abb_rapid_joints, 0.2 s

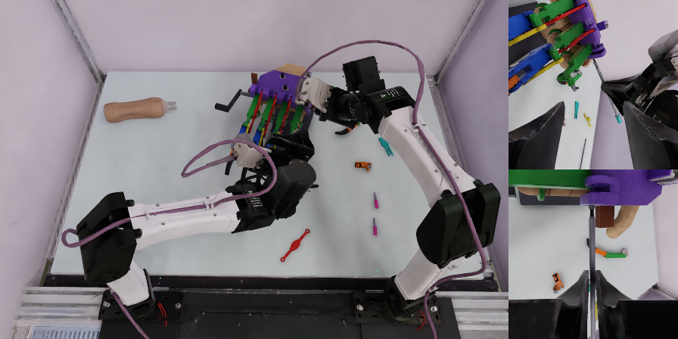R joints 19 96 92 -45 -8 -57, 420 -164 224, 57 35 -75, 82 -27 50, 6. L joints -66 95 69 2 -64 -85, 306 -53 263, 99 -1 -17, 15 -42 89, 62. Camera -174 18 958, 51 2 -86, 2 -100 -1
T_ROB_R: MoveAbsJ [19.3,96.5,91.8,-44.7,-8.2,-57.3], vmax, fine, tool0;
T_ROB_R: g_MoveTo 5.5;
T_ROB_L: MoveAbsJ [-65.9,94.8,69.5,2.5,-64.0,-85.1], vmax, fine, tool0;
T_ROB_L: g_MoveTo 61.8;

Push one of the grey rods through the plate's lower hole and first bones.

T_ROB_R: MoveAbsJ [19.4,95.5,91.4,-45.5,-8.1,-57.3], vmax, fine, tool0;
T_ROB_R: g_MoveTo 0.0;
T_ROB_L: g_MoveTo 62.6;
